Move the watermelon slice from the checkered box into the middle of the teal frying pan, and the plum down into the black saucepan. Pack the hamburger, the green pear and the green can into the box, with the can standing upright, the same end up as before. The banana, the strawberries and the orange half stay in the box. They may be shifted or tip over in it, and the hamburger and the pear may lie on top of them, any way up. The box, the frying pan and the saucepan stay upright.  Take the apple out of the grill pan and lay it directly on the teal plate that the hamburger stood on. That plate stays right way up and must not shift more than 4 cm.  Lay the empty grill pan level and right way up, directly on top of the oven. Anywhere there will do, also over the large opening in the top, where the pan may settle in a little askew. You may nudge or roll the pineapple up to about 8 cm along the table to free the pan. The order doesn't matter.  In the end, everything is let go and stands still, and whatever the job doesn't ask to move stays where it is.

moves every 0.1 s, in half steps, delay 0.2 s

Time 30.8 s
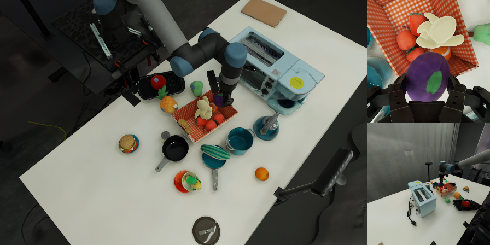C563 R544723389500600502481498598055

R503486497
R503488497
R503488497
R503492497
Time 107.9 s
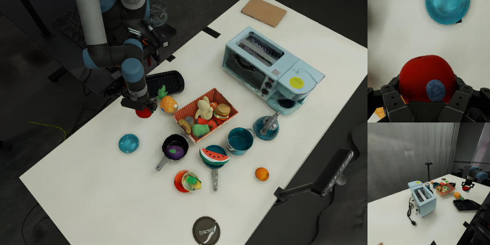C563 R451740376500600499406500534067

R399558365502546500490
R426544408502532500490
R451530444502522500490
R472520471500512500490
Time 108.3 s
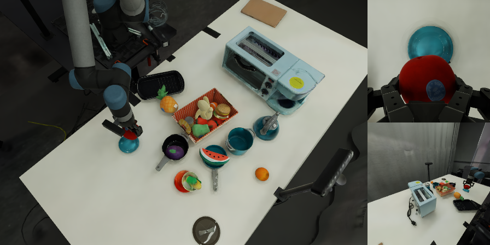C563 R438747355500600500416500554067

R485512486500506500490
R493510494
R496508499
R498506500
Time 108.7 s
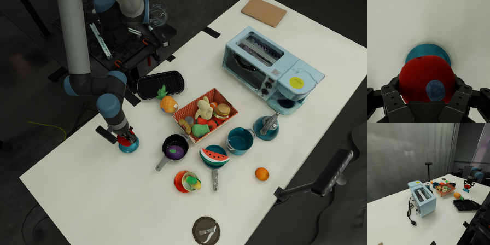C563 R435748352500600500419500558067

R500504500
hold
hold
hold
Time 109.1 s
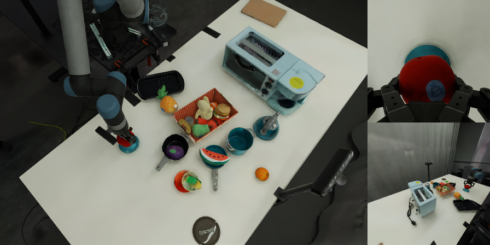C563 R434749352500600500419500559067

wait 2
R500510502
R500522502
R500534502
R500544502
R499542504
R499538504
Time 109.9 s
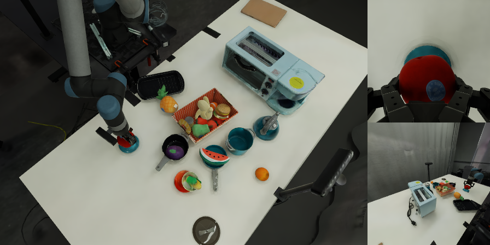C563 R434752351500600499419500559067

R499530504
R499522504
R499514504
R499510504502498500518
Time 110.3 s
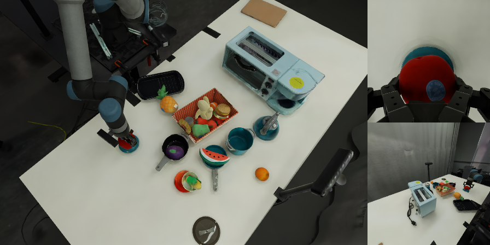C563 R434756351500600499419501559067

R499506504502498500518
R499504504502500500518
R499502504502500500518
R500500502502500500517
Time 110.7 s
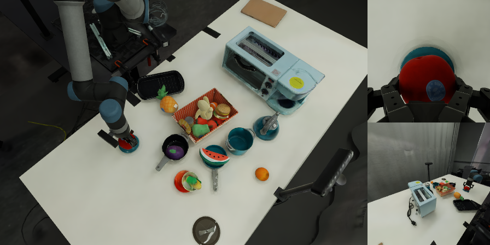C563 R434757352500600500419500558068

hold
hold
hold
hold
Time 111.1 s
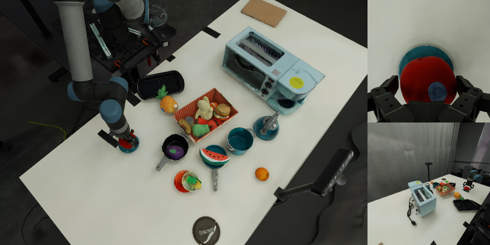C563 R434757352500600501419499558085

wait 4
R500488500
R500476500
R500464500
R500454498
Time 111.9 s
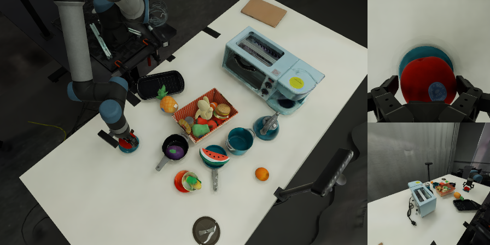C563 R434757352500600501419499558085

R500448498
R500446498
R500444498
R500444498
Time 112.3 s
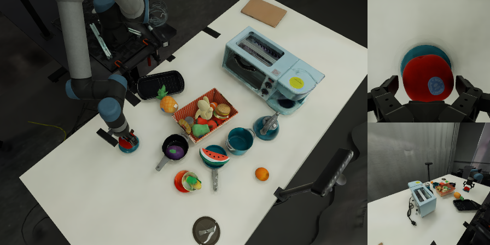C563 R434752352500600501419499558085

R500454498
R500454498498500500460
R500452498498500500460
R500450498498500500460
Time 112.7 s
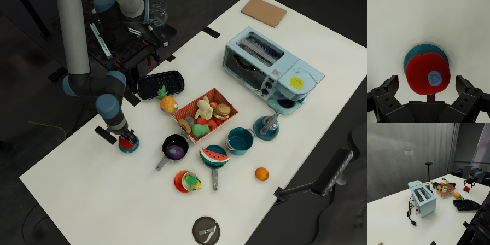C563 R434747352500600501419499558085

R500446498
R500454498498500500466
R500454498498500500481
R500452498498500500495
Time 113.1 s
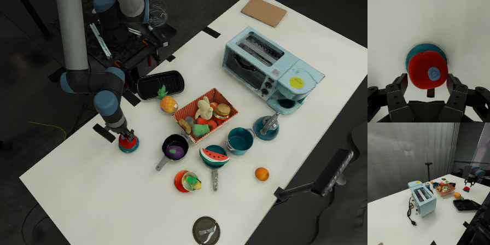C563 R434741352500600501419499558045

R500450500500500500495
R500446500
R500454500
R500466498
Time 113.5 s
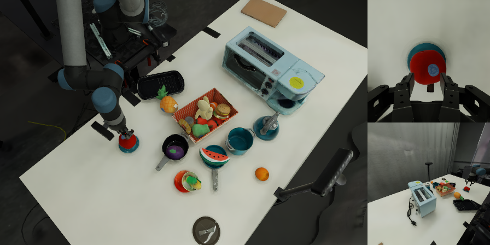C563 R434737352500600501419499558040

R500476498
R500486498
R500490498
R500492500
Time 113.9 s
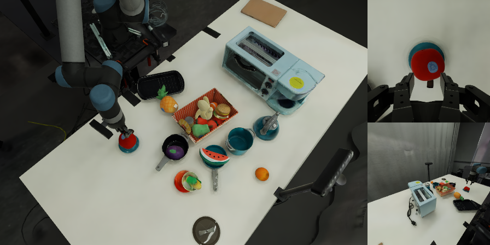C563 R434733352500600501419499558040

R500492500
R500494500
hold
hold
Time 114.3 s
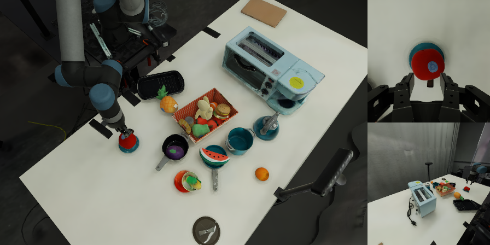C563 R434732352500600501419499558040

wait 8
R513504505
R547504521503492503500
R596506546507484508500
R654506581512472513500
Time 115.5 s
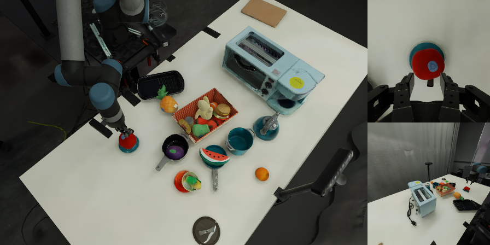C563 R435732352500600501419499558040

R705506621516460520500
R673502606513466517500
R697500638513458523500
R715496674514452528500
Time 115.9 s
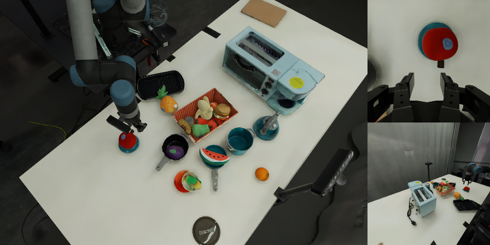C563 R454733362494600506412492547040

R672496647511460523500
R689492683510452529500
R692490716507444532500
R651490679504454528500
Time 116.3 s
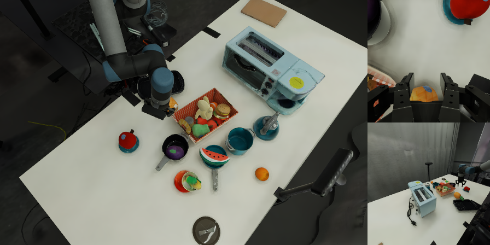C563 R477733380483598509407481530040

R652486710503448531500
R644482728499444533500
R609484684498456526500
R604482699496452528500
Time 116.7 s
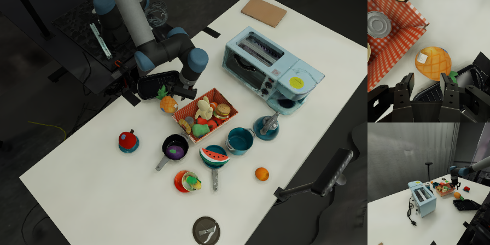C563 R497732404469595506406468509040

R589480700494452527500
R579480700494450525500
R564480682493454523500
R545482641494464517500
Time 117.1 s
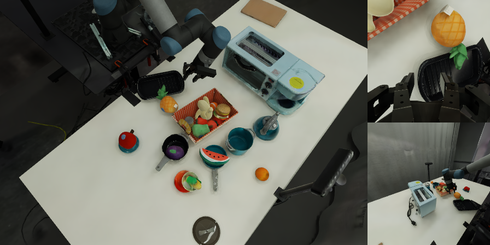C563 R510731429457590497410457491040

R527486592495476511500
R515490554496486507500
R507494526497494503500
R503496513
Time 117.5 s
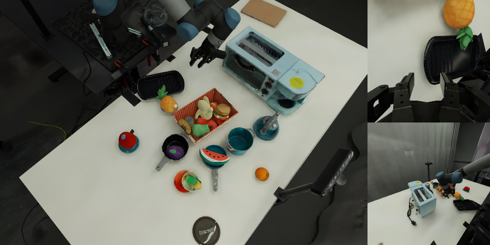C563 R515729445452587489416451479040

R503496505
R502496502
hold
hold
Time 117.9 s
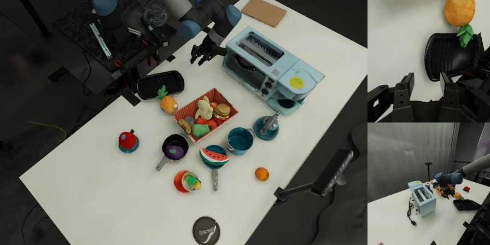C563 R515729447451587488416450479040

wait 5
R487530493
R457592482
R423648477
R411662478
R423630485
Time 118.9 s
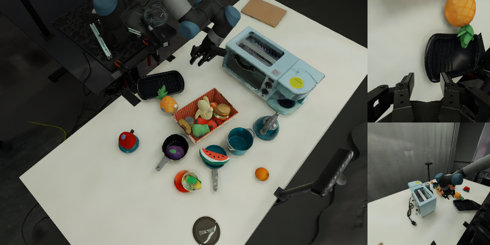C563 R513734445452587487416450479040

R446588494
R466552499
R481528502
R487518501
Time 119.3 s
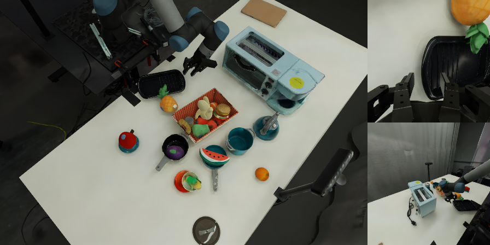C563 R505748443452587487416450479040

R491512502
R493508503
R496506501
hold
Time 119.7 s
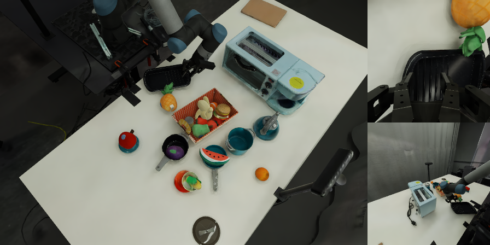C563 R504750443452587487416450479040

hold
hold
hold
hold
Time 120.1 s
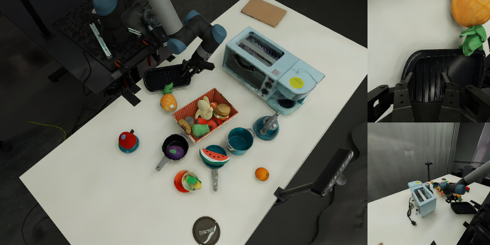C563 R503750443451586488416450479040

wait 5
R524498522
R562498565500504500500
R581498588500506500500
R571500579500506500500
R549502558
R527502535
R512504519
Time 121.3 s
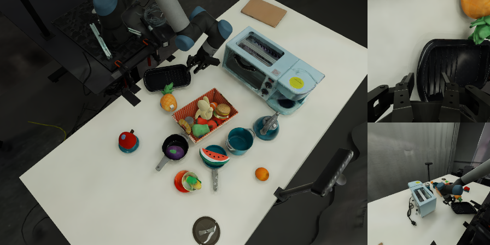C563 R512750452451587488416450481040

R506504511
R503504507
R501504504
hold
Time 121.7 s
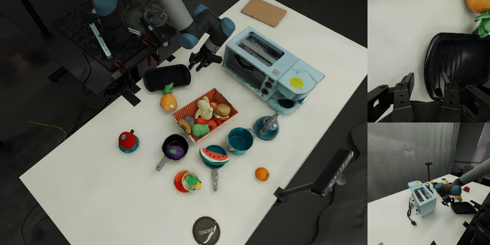C563 R513750454451587489415450481040

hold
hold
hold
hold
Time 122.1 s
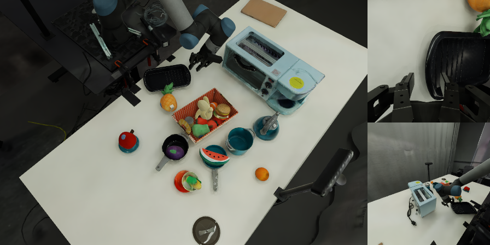C563 R514750455451587489416450481040

R493510496500500500493
R487520495502500500493
R481526494502500500493
R477534495
R475538494
R475542494
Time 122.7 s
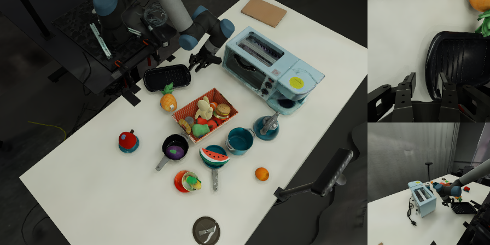C563 R512753454451587489416450481033

R475542494
R477536495
R480530496
R484524497
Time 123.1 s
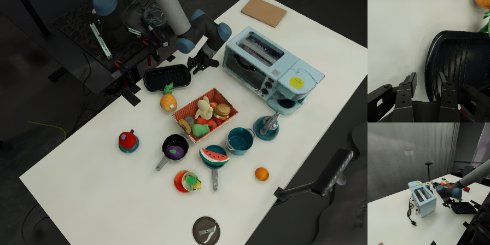C563 R510757453451587490415450481033

R488516497
R490510498
R494506499500500500467
R494502499500500500467
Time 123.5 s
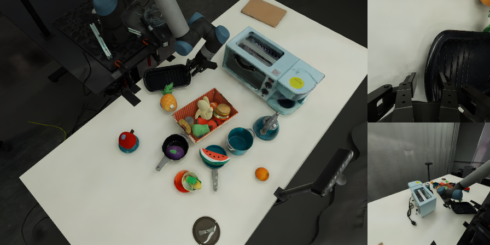C563 R508760453451587490415450481033

R496502499500500500467
R496502499
R496500499500500500478
R498500500500500500492
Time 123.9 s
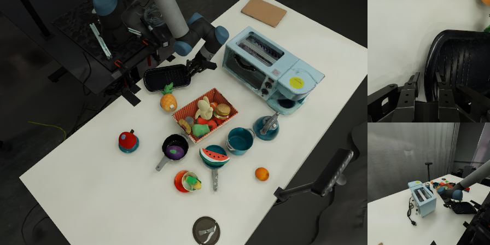C563 R508760453451587490415450481007

R498500500500500500493
R498500500500500500493
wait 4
R497494512
R495490521
R495488523
R495476521
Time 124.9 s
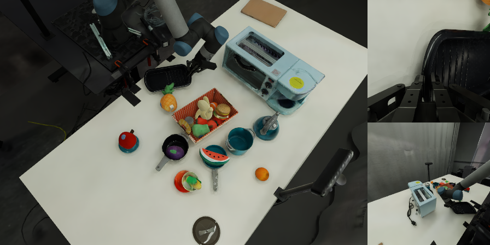C563 R507760453451587490416450481007

R499466516
R500456510
R500450508
R501448506
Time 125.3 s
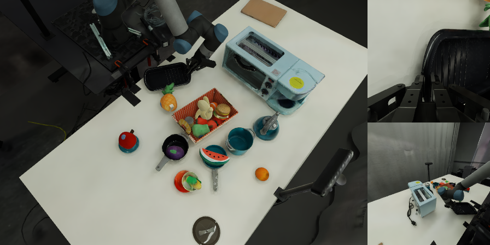C563 R507758456451586490416450481006

R501446506
R501446506
R503446507
R503454505
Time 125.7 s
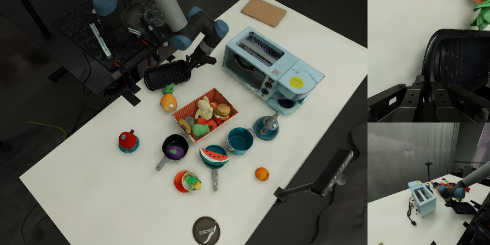C563 R506752456451586490416450481005

R503466503
R503476503
R504484501
R506488501
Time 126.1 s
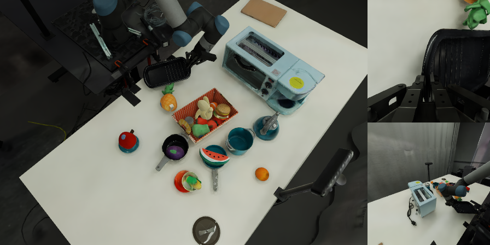C563 R506748457451586490416450481005

R506490501
R506492501
R504492499
R504494499
